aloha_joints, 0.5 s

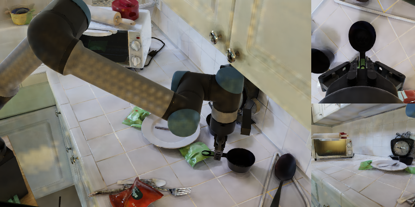R joints -243 -43 67 -114 -90 0, 463 -623 57, -1 1 -100, -89 -45 0, 22. Camera -287 -983 903, 60 50 -62, 63 -78 -1
[-4.246, -0.750, 1.175, -1.983, -1.574, 0.003, 0.26]

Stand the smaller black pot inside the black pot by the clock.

[-4.246, -0.793, 1.129, -1.901, -1.574, 0.003, 0.00]
